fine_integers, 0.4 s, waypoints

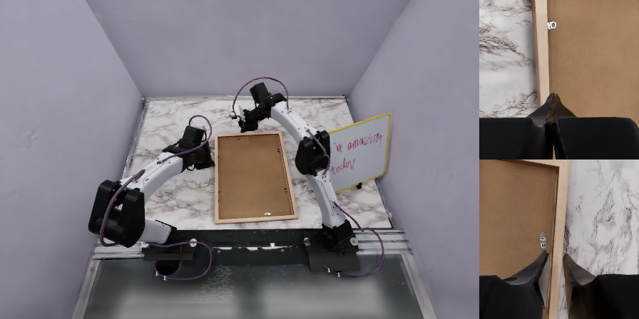R 485 25 88, 6 70 -71, 97 12 20, 19. L 305 151 87, 49 -31 -81, 7 -92 39, 0. Camera -112 42 853, 49 -1 -87, -1 -100 0
48469,2522,8768,-16207,-19828,-8736,1891,30492,15141,8744,26772,2299,6884,0

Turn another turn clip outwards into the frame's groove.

47674,3129,5968,-15928,-19918,-7955,1808,30883,14137,8344,25785,2407,7433,0
